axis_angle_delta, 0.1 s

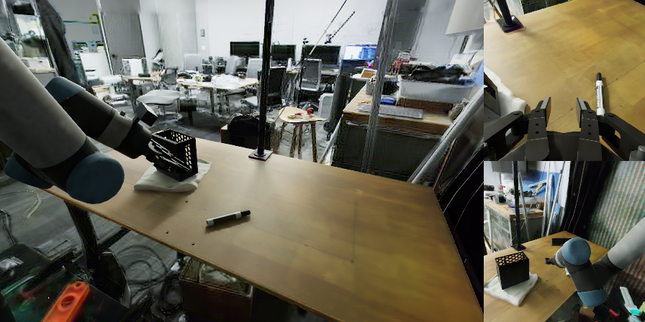R 456 16 138, 60 -41 -69, -55 -83 1, 33. Camera 52 -377 425, 79 42 -44, 47 -88 1

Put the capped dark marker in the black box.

position: -1.9 -3.9 -2.7; rotation: -0.24 -0.50 -0.83 4.5; gripper: 3.3
